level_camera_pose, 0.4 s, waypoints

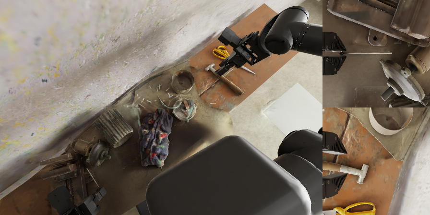R 287 761 434, -23 96 13, 55 1 84, 40. L -244 773 -112, 0 97 24, 82 -14 56, 8. Camera 839, 0 95 30, 100 0 0
R572690359477596513555501584040 L439693222500597524582486556008

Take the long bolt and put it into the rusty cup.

R569677352459591509522500597040 L445678223513586549583464542000
